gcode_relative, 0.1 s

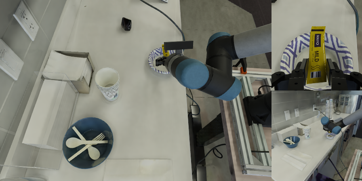R 484 -128 97, 10 -71 -70, -99 -14 1, 26. Camera 591 331 685, 3 -46 -89, -100 -7 0

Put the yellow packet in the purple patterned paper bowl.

G91 G1 X0.4 Y-0.1 Z-10.6 A0.0 B0.0 C0.0 S0.1
